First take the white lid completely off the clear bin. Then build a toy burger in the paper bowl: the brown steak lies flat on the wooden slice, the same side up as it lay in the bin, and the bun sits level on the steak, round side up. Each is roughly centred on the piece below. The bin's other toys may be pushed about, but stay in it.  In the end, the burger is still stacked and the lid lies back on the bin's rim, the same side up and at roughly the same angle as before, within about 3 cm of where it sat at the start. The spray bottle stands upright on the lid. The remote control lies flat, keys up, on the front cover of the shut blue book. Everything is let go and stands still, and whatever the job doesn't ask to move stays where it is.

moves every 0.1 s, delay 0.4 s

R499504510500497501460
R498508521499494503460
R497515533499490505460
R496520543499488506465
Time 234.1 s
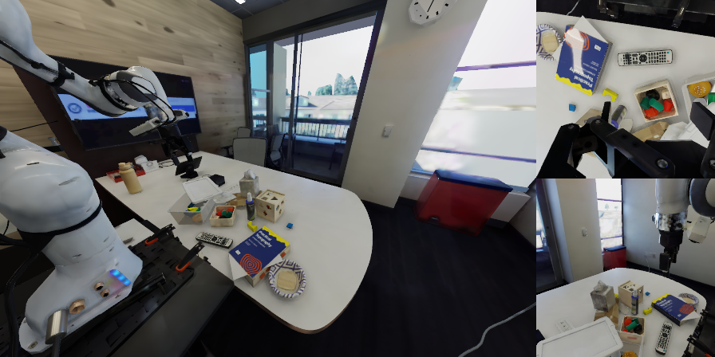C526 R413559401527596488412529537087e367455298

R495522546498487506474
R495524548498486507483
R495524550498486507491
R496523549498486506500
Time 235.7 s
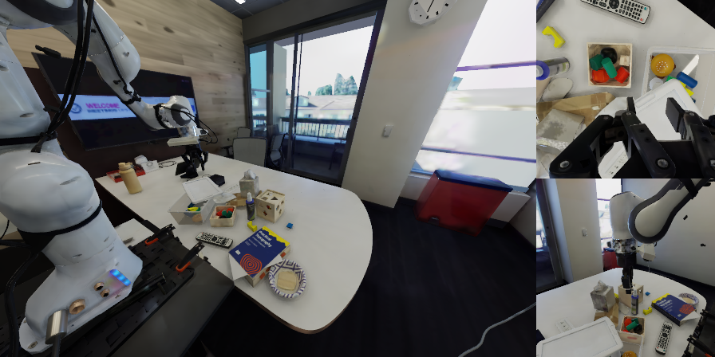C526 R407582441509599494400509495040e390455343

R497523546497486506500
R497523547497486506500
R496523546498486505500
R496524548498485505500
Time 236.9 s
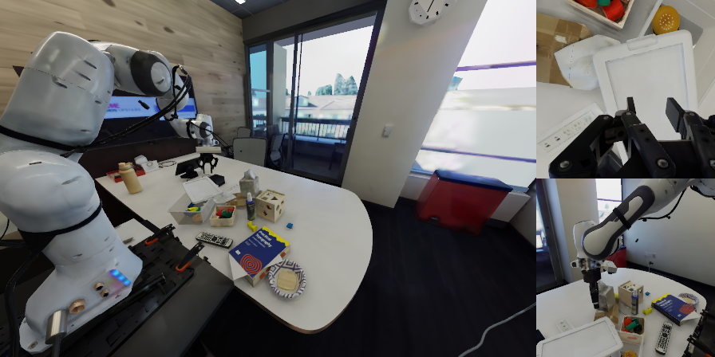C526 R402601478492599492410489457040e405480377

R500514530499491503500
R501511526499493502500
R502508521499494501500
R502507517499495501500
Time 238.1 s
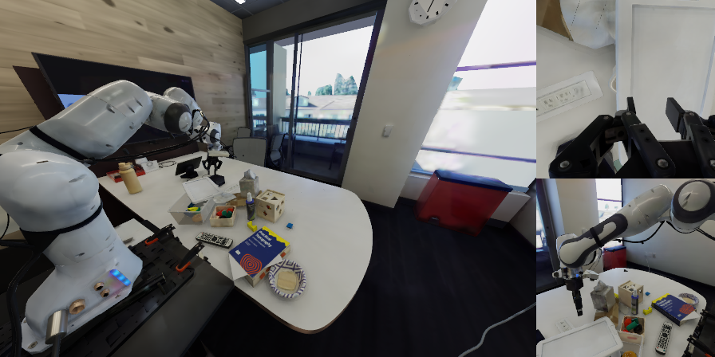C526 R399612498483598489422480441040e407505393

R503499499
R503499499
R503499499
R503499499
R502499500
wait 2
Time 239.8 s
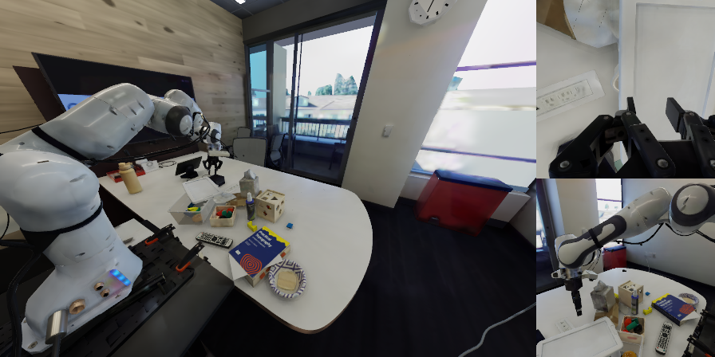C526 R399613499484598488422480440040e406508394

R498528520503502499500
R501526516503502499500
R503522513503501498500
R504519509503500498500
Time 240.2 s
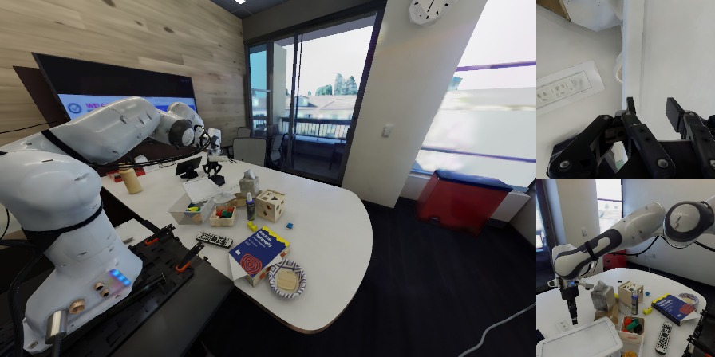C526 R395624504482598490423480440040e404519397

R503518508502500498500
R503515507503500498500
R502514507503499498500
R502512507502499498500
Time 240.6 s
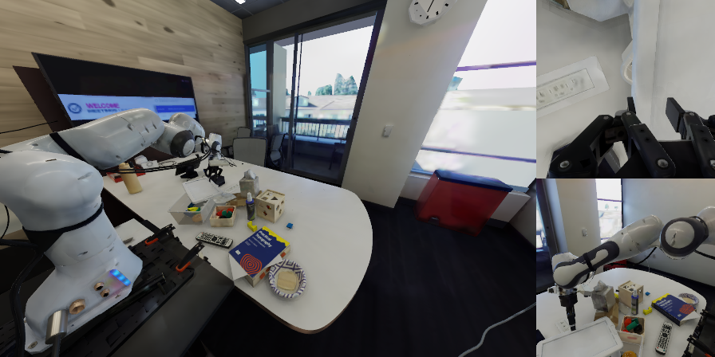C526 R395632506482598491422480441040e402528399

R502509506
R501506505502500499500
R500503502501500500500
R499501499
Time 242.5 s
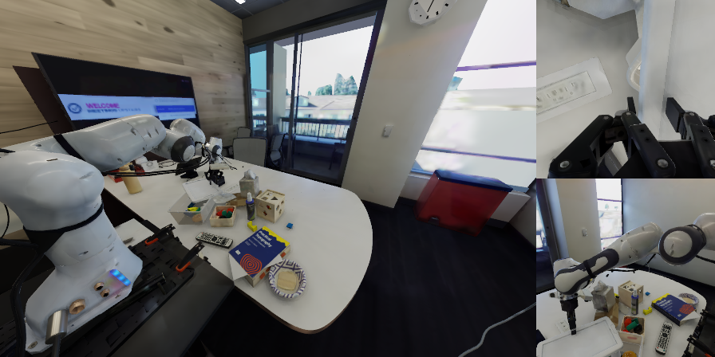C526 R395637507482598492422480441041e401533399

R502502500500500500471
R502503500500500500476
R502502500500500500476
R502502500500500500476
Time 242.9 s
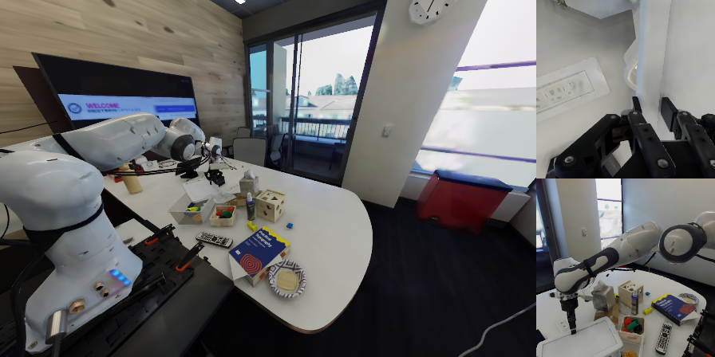C526 R394637507481598492422480441027e401532399

R501502500
R501502500
R501502500
R501502500
R500502501
R500502501
R500502501
R500502501
R500502501
R500502501
R499495498499501500490
R498487495498501501490
R497474494
R496462494498502502490
R481457494499505502490
R466453494500507501490
R456456493500509500490
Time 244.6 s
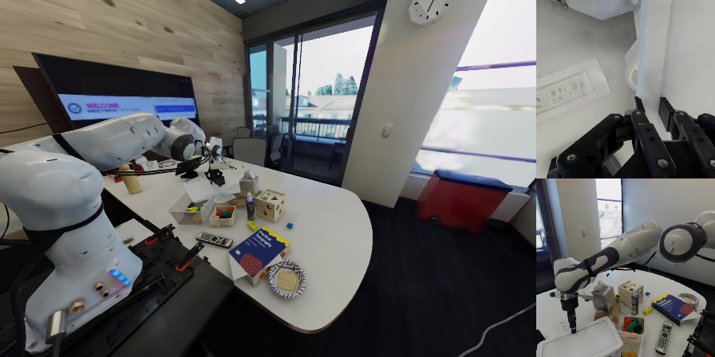C526 R395637506481598492422480441024e401532399

R449464490500510500490
R446471487499511499490
R448476486499511499490
R448479485499511499490
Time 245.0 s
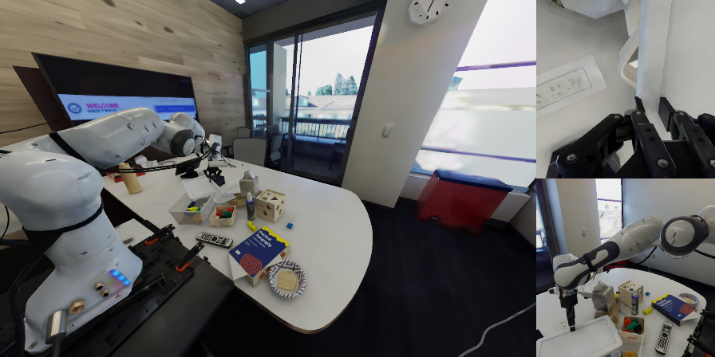C526 R392631506480598493420479443024e402526398

R448480485500511499490
R451479486500510499490
R451479486500510499490
R450479487500511499490
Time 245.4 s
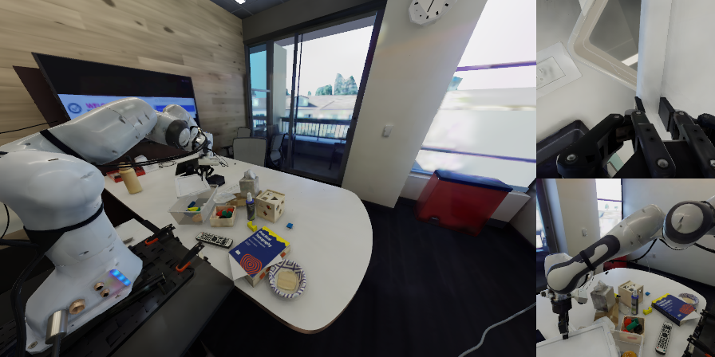C526 R379627505480598494417479449024e399518398

R453480488500511499490
R453485489500511499490
R453489490500512499490
R455492491500512499490
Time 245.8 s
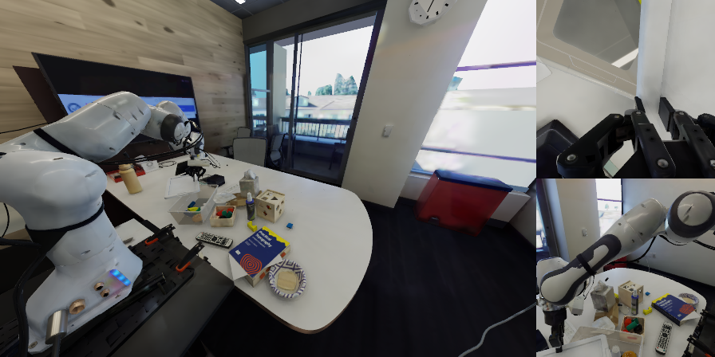C526 R364627502480598495412480456024e394513398

R456499494501512499490
R458505496501513499490
R458510499501513499490
R462519501501514500490
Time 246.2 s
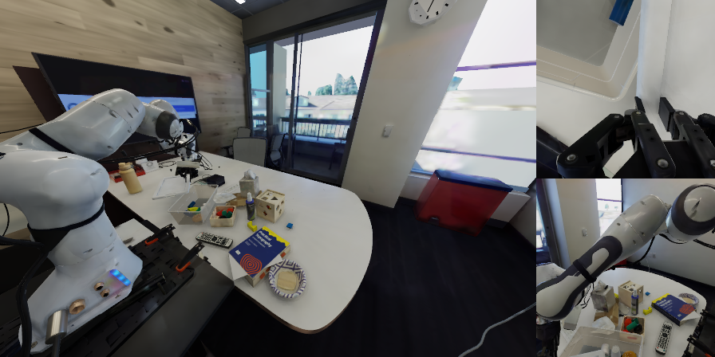C526 R350629500479598497409480464024e389511398

R466526504501514500490
R471529507502513501490
R477532509502513501490
R482534511502512501490
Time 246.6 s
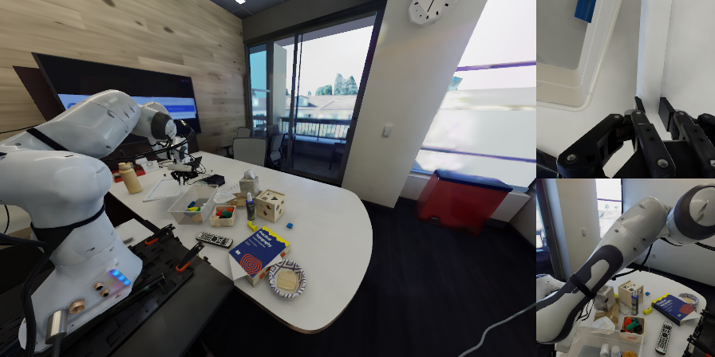C526 R339634497480598499405481474024e383513398

R485532511502512501490
R487527512502509501490
R488522512502507501490
R488510513502505501490
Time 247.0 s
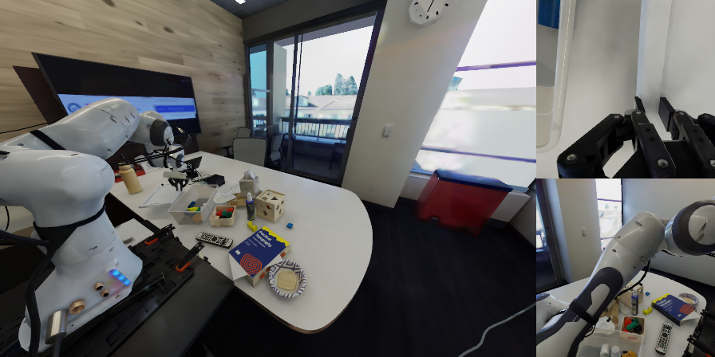C526 R333646496481598501403481483024e379520399

R489506513502504500490
R489503513502503500490
R489503513502502500490
R488499511
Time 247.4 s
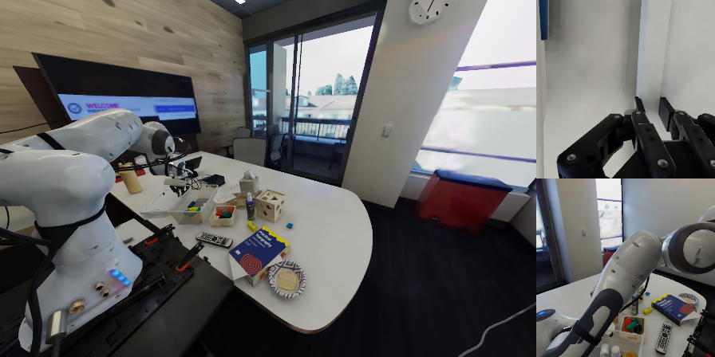C526 R333659495481598502402481489024e377529400

R489499511
R489498510
R490498510
R491498508
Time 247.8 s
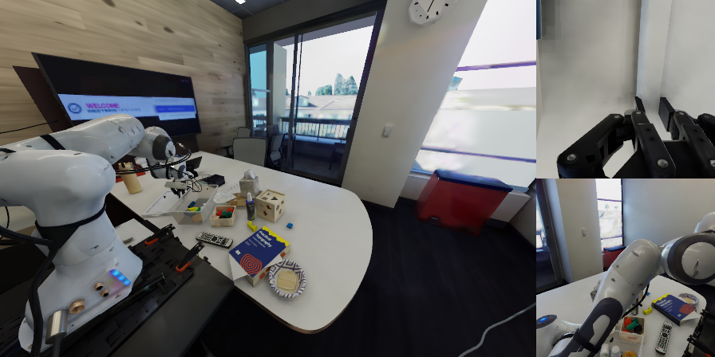C526 R333663496481598503402482489024e376534400

R491496505
R491495502500502501490
R492494500499502501490
R492492498498502501490
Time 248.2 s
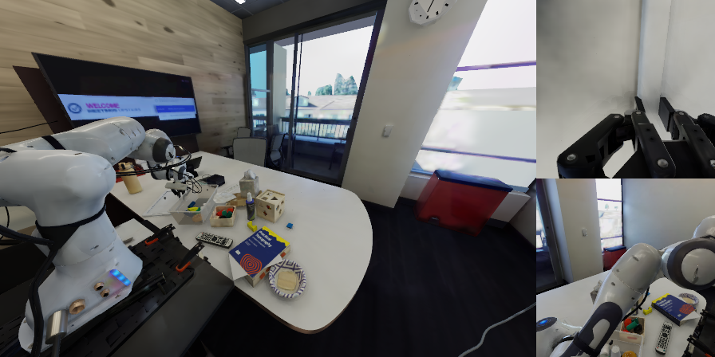C526 R332665497481598504402482489024e375536400

R492492498498502501490
R492492498498502501490
R492492498498502501490
R492492498498502501490
R492492498
R492493499
R494493500
R497493502
R500494503
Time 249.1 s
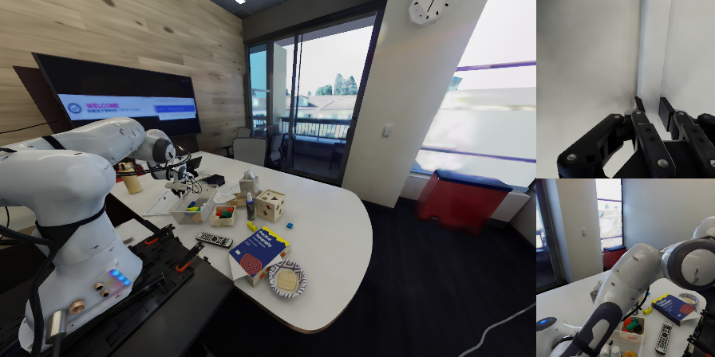C526 R332665497480598503402481490023e375537400

R501496503
R502498502
R502500501
R502501500
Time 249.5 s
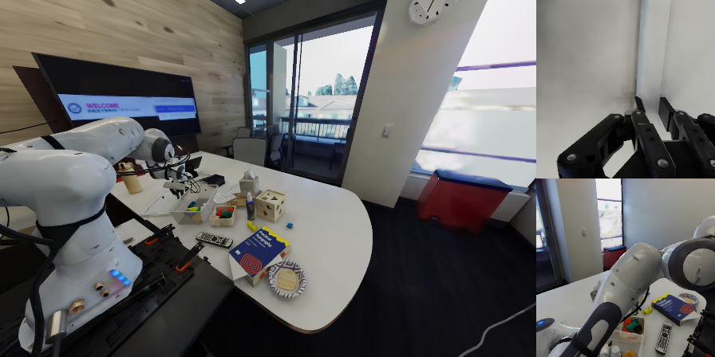C526 R330664496480598502402480491023e374536400

R502501500
R502501500
R502501500
hold
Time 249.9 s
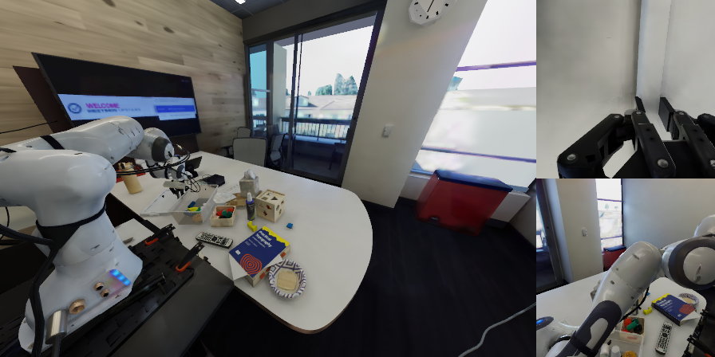C526 R330663497480598502402480492023e374535400

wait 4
R500501499500500500522
R500501499500500500522
R500501499500500500522
R500501499500500500516
R500492497500500501508
R500482494499501501500
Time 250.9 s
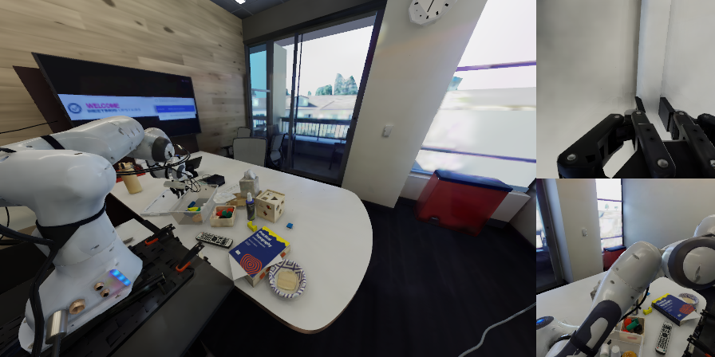C526 R330663497480598502402480492027e375535400

R503462493499501499500
R506444493499501498500
R511433489500502496500
R516430483500502494500
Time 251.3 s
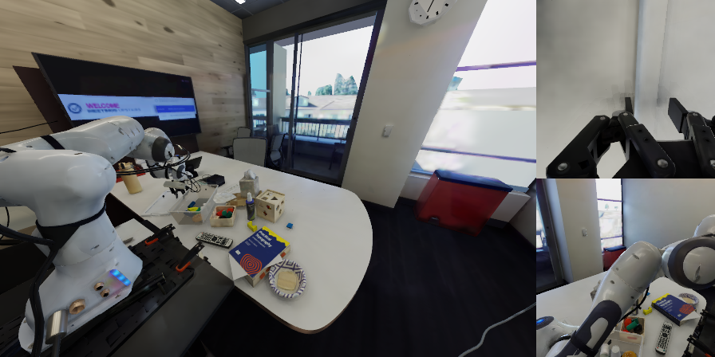C526 R330663497480598502402480492046e375534400

R523440474499502494514
R527451468499502494514
R532464461499502494512
R534472458499502494500
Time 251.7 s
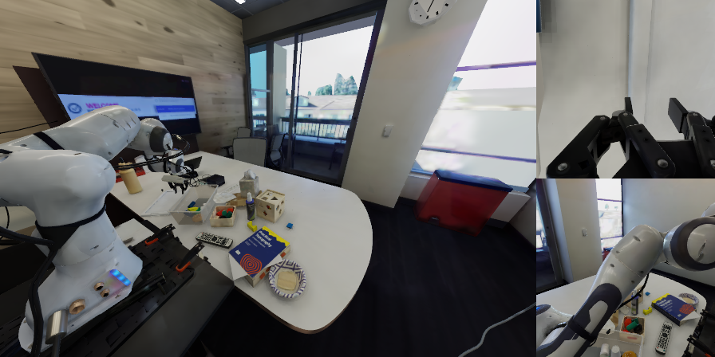C526 R331649498481598504402482493046e376523399

R532478459500502495500
R532483459501502496500
R533486459501501496500
R532488460501501496500
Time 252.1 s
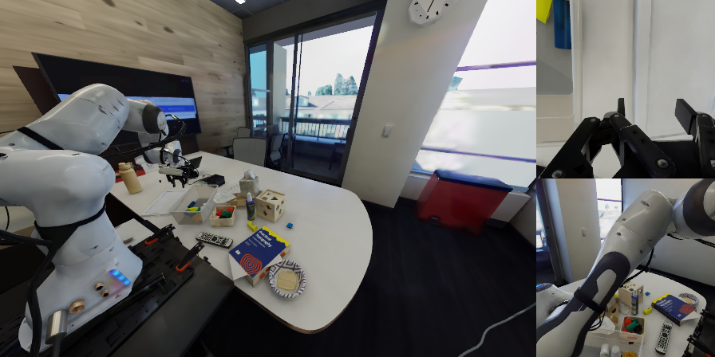C526 R338636491486599502401486495060e379506396

R532490461502500496500
R532491461502499496500
R530492463502498496500
R531492463502498496500
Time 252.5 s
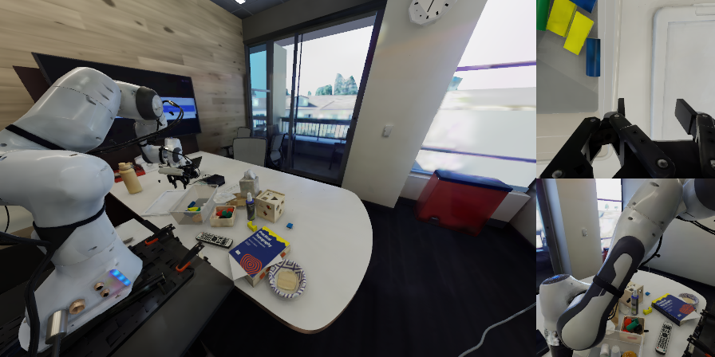C526 R346633482489599501401489497060e381496392

R531491464503498496500
R530491466503498497500
R530491466502498497500
R531491465502497497500
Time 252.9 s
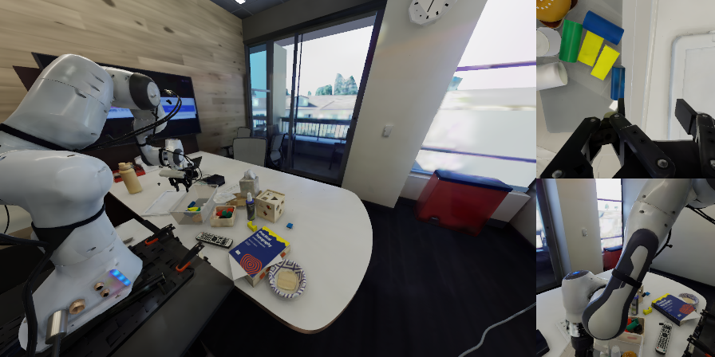C526 R357632469492600500400492500060e385487387

R529491468503497497500
R529491467503497496500
R528492468503497496500
R526491470502496497500
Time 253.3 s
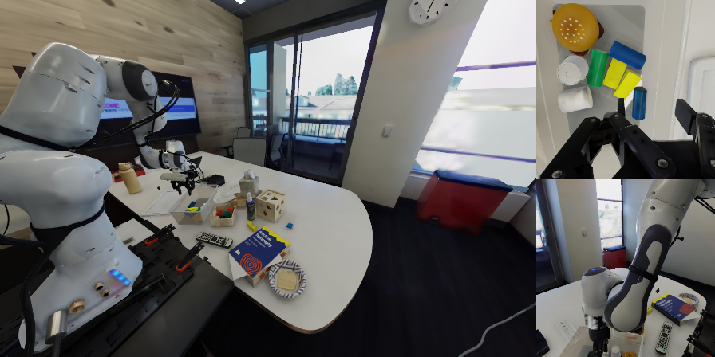C526 R367632458495600500400495502060e387481383

R518491480502496498500
R515491484503496498500
R513492488503496498500
R511492489503496498500
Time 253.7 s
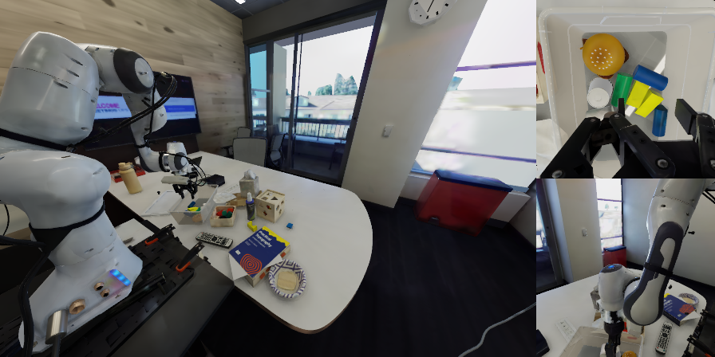C526 R376633448498600499400498503060e389477379

R509493491503496499500
R508493494503496499500
R507493496503496499500
R507493498503496499500
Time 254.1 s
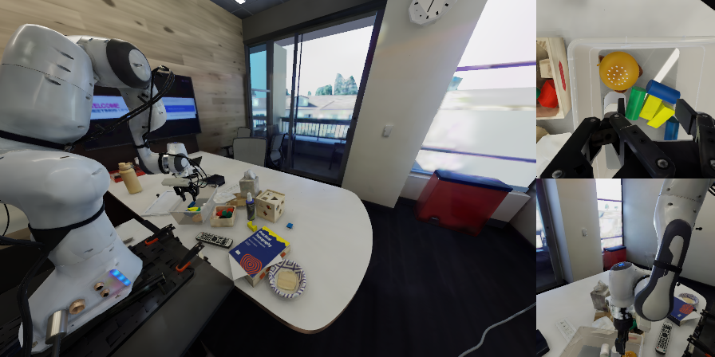C526 R382632441499600499400499504060e391474376

R502494502503496499500
R499495505502496500500
R496496508502496500500
R494497509502496500500
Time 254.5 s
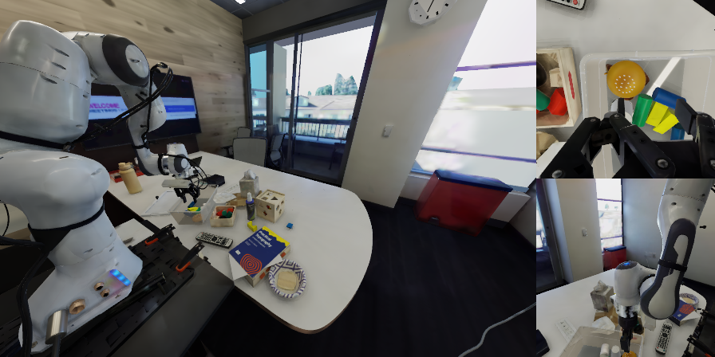C526 R384632437500600499400500505060e391473374

R494497509502496500500
R494497509502496500500
R494497509502496500500
R494497509502496500500
R495497509502497500500
R498498507
R500499504
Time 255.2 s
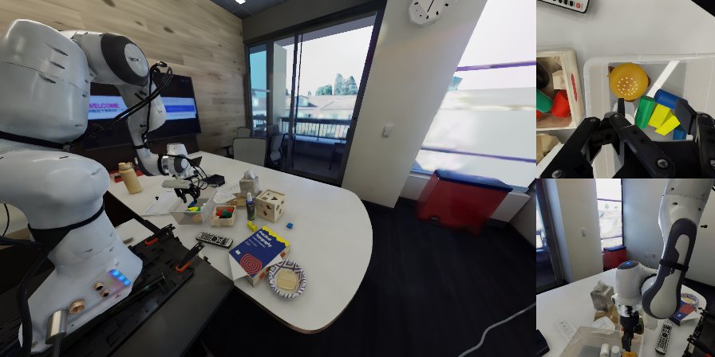C526 R385632437500600499400500505060e391472374

hold
hold
hold
hold
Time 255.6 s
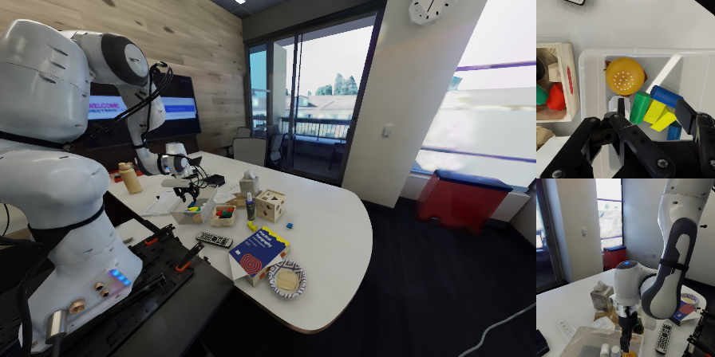C526 R383631439500600500400500502060e391472374

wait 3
R500511502
R502522505500501499500
R503536504
R505547503
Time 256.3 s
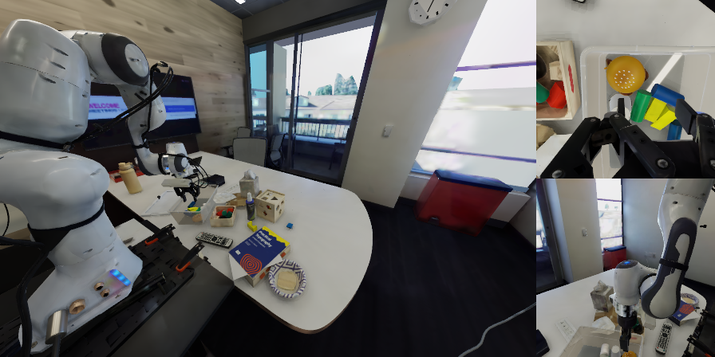C526 R384631439500600501400500502060e391473374

R504551502
R503552502
R502550504
R502544505
R502539506
